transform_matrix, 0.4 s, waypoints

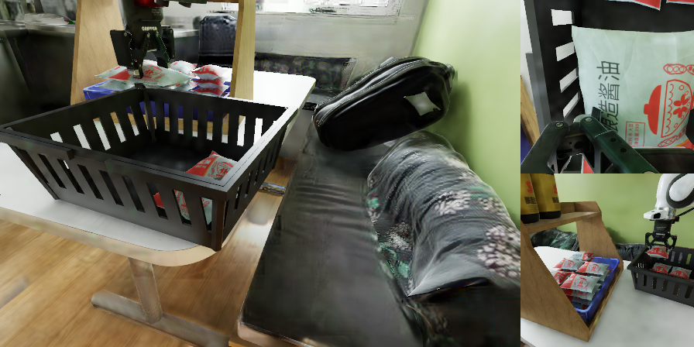R 543 12 191, 0 1 -100, -94 -33 -1, 71. Camera 248 -528 323, 67 54 -51, 65 -76 4
matrix: 0.329 -0.944 0.003 0.543 -0.944 -0.329 0.011 0.012 -0.009 -0.006 -1.000 0.191; gripper: 0.071

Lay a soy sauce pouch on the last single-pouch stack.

matrix: -0.182 -0.983 0.009 0.657 -0.981 0.182 0.067 0.095 -0.068 0.004 -0.998 0.184; gripper: 0.032
